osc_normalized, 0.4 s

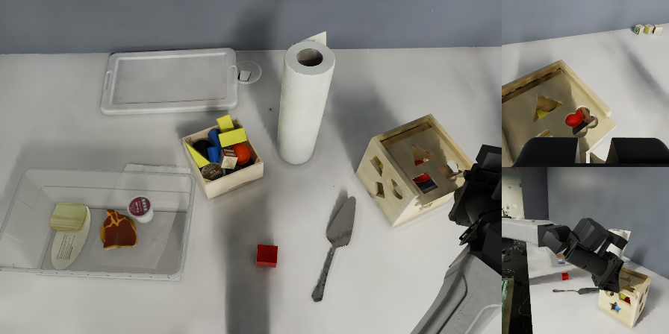R 452 -379 137, 85 -20 -49, -24 -97 -2, 4. Camera 142 -8 780, 51 0 -86, -2 -100 -1

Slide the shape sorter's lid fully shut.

[0.060, 0.069, 0.000, 0.005, -0.013, 0.034, 0.86]
